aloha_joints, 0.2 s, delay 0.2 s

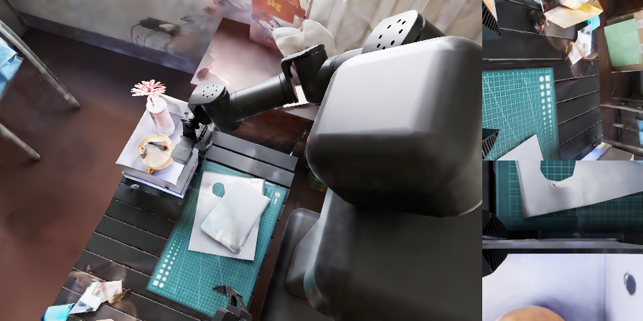R joints -32 -25 51 -64 31 25 63, 445 -199 29, 1 14 -99, 100 -3 1, 7. L joints 48 14 -3 -116 6 10 2, 255 223 107, 79 -12 -60, -15 -99 -1, 94. Camera 154 202 1102, 13 -37 -92, -94 -33 0
[0.835, 0.245, -0.058, -2.024, 0.110, 0.167, 0.034, 1.00, -0.552, -0.433, 0.893, -1.124, 0.545, 0.430, 1.099, 0.07]

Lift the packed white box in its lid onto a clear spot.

[0.835, 0.245, -0.058, -2.024, 0.110, 0.167, 0.034, 1.00, -0.555, -0.432, 0.894, -1.112, 0.541, 0.425, 1.104, 0.36]
